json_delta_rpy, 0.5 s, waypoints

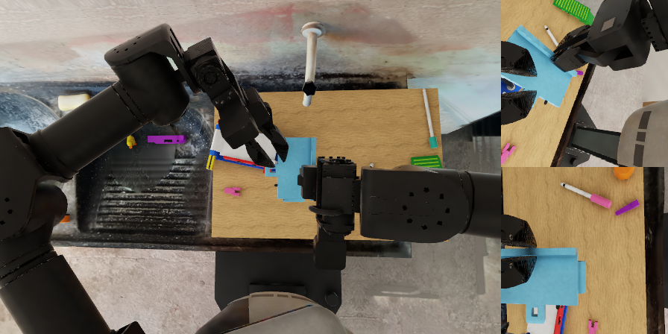R 348 -84 223, 21 2 -98, 1 100 2, 9. L 370 -4 261, -51 -42 -75, -46 87 -18, 18. Camera 281 -5 890, 12 9 -99, 1 -100 -9

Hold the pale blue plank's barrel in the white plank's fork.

{"right": {"position": {"x": -18.1, "y": 52.7, "z": 7.2}, "rotation": {"roll": -12.4, "pitch": -6.9, "yaw": 29.5}, "grip": 0.00}, "left": {"position": {"x": 0.2, "y": 0.2, "z": 0.0}}}
